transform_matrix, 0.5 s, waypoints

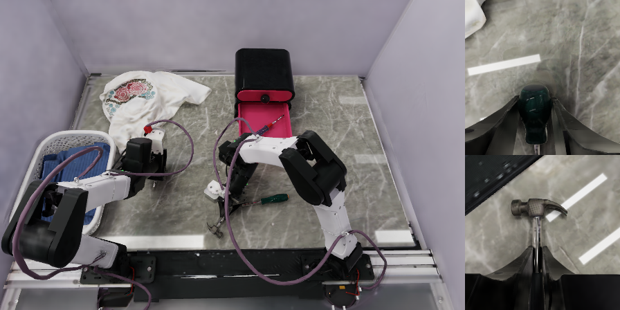R 154 14 20, -71 47 -52, 59 80 -9, 13. L 319 231 22, 70 -13 -70, -19 -98 0, 37. Camera -124 9 860, 50 -3 -86, -2 -100 2
right matrix: -0.373 0.595 -0.712 0.154 0.375 0.799 0.471 0.014 0.849 -0.091 -0.521 0.020; gripper: 0.013
left matrix: 0.687 -0.191 0.701 0.319 -0.137 -0.982 -0.134 0.231 0.713 -0.004 -0.701 0.022; gripper: 0.037

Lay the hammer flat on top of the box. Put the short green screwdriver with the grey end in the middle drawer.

right matrix: -0.368 0.594 -0.716 0.162 0.381 0.798 0.466 0.008 0.848 -0.101 -0.520 0.040; gripper: 0.000
left matrix: 0.691 -0.207 0.693 0.312 -0.151 -0.978 -0.142 0.230 0.707 -0.006 -0.707 0.045; gripper: 0.000
